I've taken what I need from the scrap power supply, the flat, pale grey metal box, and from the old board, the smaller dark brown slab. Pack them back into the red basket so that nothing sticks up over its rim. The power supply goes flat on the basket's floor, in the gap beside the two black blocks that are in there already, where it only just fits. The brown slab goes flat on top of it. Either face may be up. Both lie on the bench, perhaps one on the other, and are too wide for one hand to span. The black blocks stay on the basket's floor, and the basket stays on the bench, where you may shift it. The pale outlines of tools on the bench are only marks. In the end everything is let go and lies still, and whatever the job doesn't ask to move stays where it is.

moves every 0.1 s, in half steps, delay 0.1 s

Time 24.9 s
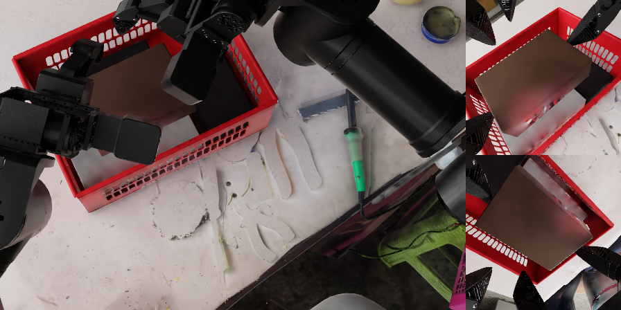C572 R469721358447584511422447532093e569679299 L451723345505587550473549417093e412680235

R480558481497494505500 L525558506500498502500
R480562481497496505500 L525562506500498502500
R480558481499496506500 L525558506500500502500
R478552480499494506500 L525552506500500502500
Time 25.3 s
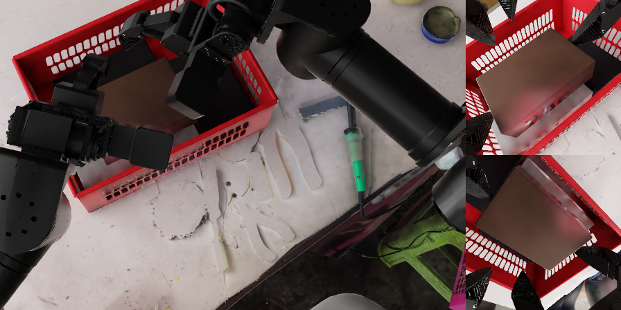C572 R469735358446584510422446532093e569681298 L451736345500588548475546415093e415683235

R478538480497496505500e494500501 L525538508
R478528480497496503500 L525528506500502500500
R483510486 L521512507
R486502490 L519504507
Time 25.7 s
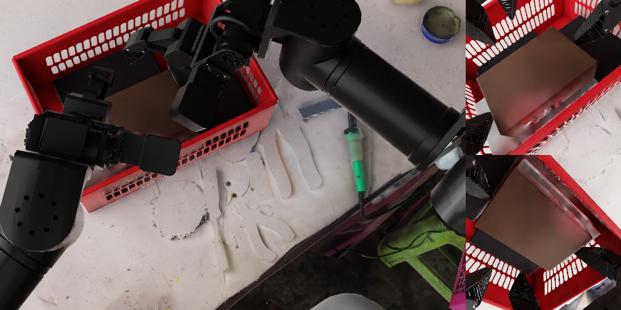C572 R469743357447584509422447532093e569681298 L451744344497589546475544414093e418685236

R493500496500500502500 L507502504502500499500
R502502500 L500504500500498500500
R506502501500500500500 L496502499
R511504505 L493500496
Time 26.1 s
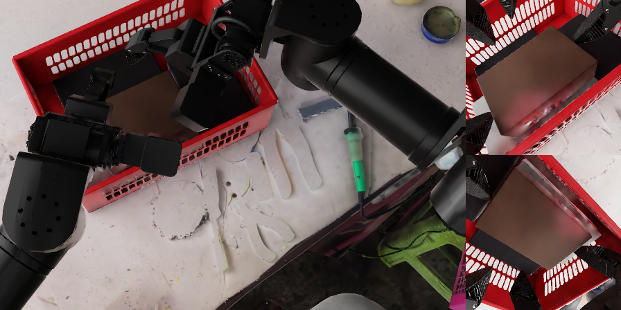C572 R470743358446584509422446532093e569681298 L451745345497588547476545414093e418686236

R509502504 L495500497
R503502503
hold
hold
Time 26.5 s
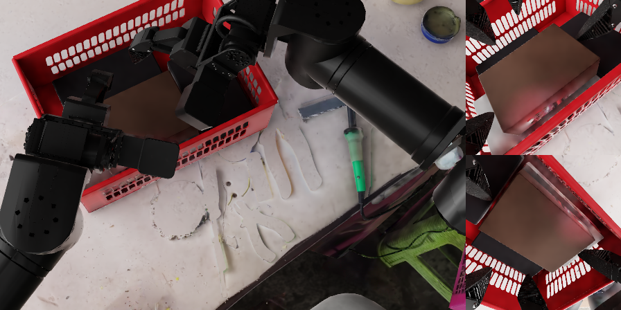C572 R471744359446584509422446532093e569681298 L450745344497588547476544414093e417685235

hold
hold
R500488498 L500488500
R500476500 L500476500
R503452503 L494454501
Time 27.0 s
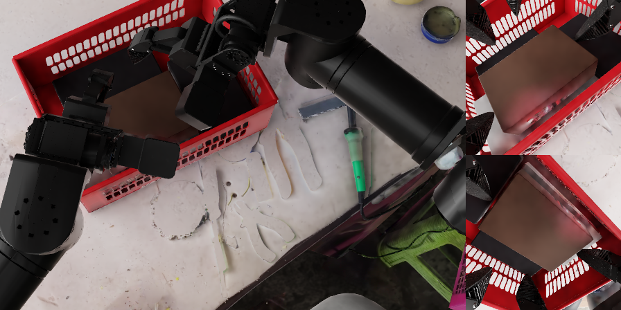C572 R471742358446584509422446532093e570681298 L450743344497589546475544414093e417684235

R509436506 L490436500
R514420512 L482420498500500502500
R519416515 L477416494
R524418518 L471418493
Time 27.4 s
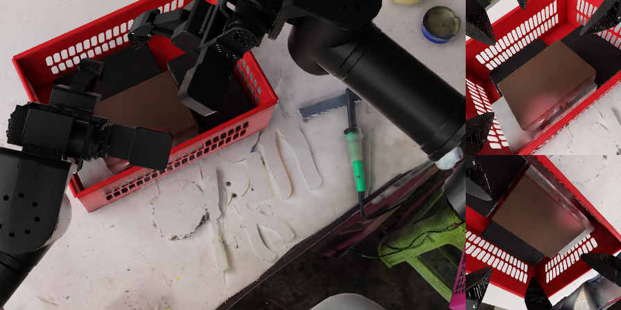C572 R473727359446584508422447532093e573678300 L448729342497589545475543413093e413680236

R526426519 L469426490501500502500
R523446516 L475444492
R518460513 L481460495
R511480507 L489482495
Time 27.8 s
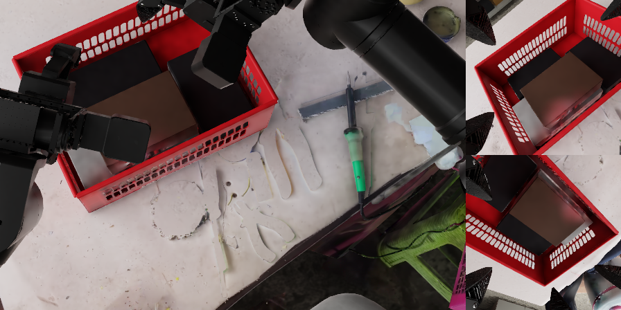C572 R478716362446584509422446532093e576675302 L443718340496589546474543414093e410676235

R503492503 L494492499
hold
hold
hold
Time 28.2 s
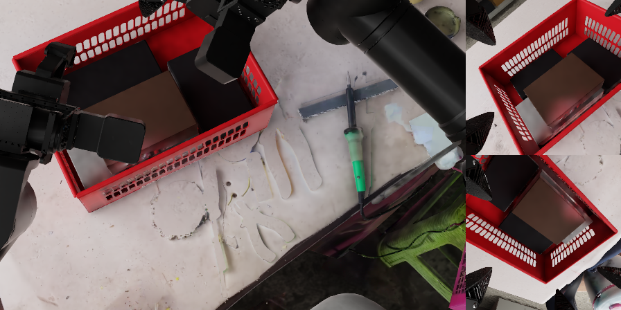C572 R478715362446584509422446531093e576674302 L442717340496589546474543414093e409675234

hold
hold
hold
hold
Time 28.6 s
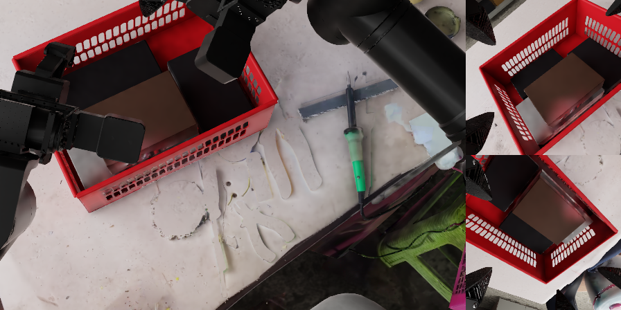C572 R478715362446584509422446532093e576674302 L442717340496589546474543414093e409675234

hold
hold
hold
hold
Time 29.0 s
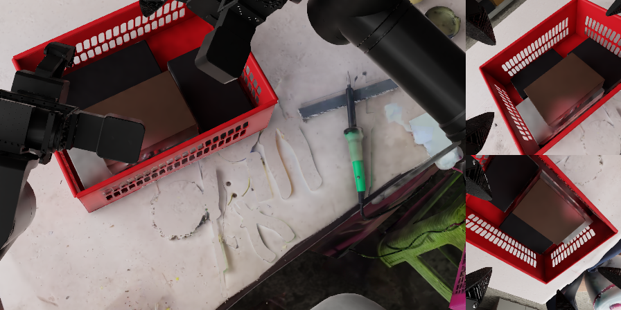C572 R478715362446584509422446532093e576674302 L442717340496589546474543414093e409675234

hold
hold
hold
hold
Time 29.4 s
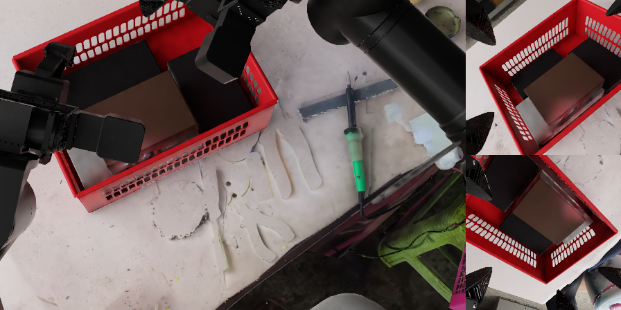C572 R478715362446584509422446532093e576674302 L442717340496589546474543414093e409675234

done
